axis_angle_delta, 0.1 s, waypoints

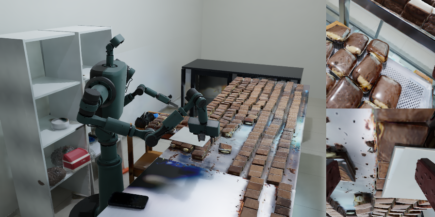R 636 -231 93, 14 43 -89, -95 31 1, 56. L 457 415 52, 88 0 -47, 15 -95 29, 86. Base. Camera 521 -1695 800, -7 94 -34, 100 7 0

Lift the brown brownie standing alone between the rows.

right rotation: 0.60 -0.11 0.79 0.4; gripper: 5.5
left position: 0.0 -0.1 0.0; rotation: -0.99 -0.14 0.02 0.2
base: 1.1 -0.9 1.0
